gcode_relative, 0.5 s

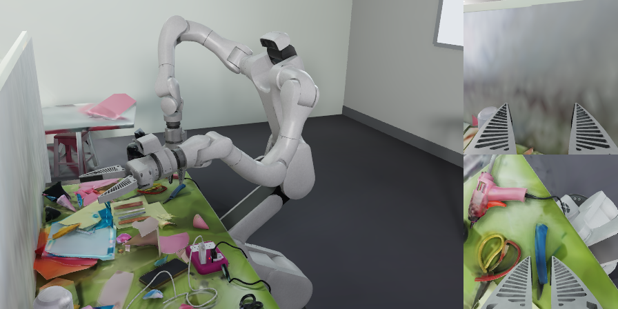R 201 -174 55, 0 0 -100, -74 67 0, 36. L 609 391 329, 98 19 -11, 20 -98 8, 119. Base. Camera 741 1530 821, -40 -85 -34, -91 42 0

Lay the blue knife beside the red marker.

T1 G91 G1 X0.2 Y1.2 Z-17.5 A-0.1 B0.2 C0.0 S44.6
